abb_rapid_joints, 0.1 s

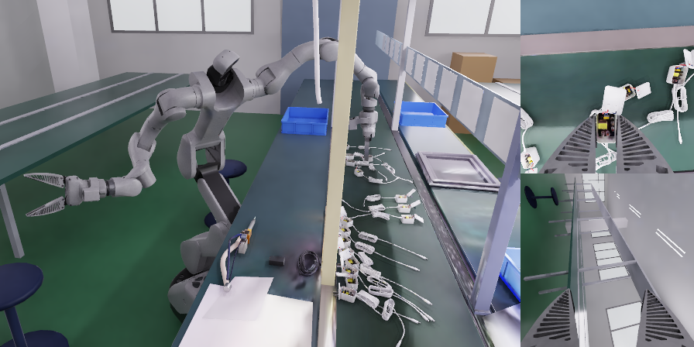R joints -103 -8 34 -135 -34 -70 -34, 46 -789 266, 0 -98 18, -13 18 98, 119. L joints -93 38 -127 -82 26 -37 30, 253 691 126, 4 4 -100, -63 77 1, 35. Base. Head 32 44. Camera 1408 -884 822, -73 56 -39, 61 79 0
T_ROB_R: MoveAbsJ [-102.7,-8.0,34.0,-134.9,-34.3,-69.8,-33.9], vmax, fine, tool0;
T_ROB_R: g_MoveTo 119.2;
T_ROB_L: MoveAbsJ [-92.8,37.5,-126.9,-81.5,26.2,-37.3,29.5], vmax, fine, tool0;
T_ROB_L: g_MoveTo 34.6;
Set_base [0.0,0.0,0.0];
Set_head [32.0,43.7];

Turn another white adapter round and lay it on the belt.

T_ROB_L: MoveAbsJ [-93.1,37.1,-126.8,-81.3,26.1,-37.6,29.5], vmax, fine, tool0;
T_ROB_L: g_MoveTo 28.5;
Set_head [31.9,43.5];
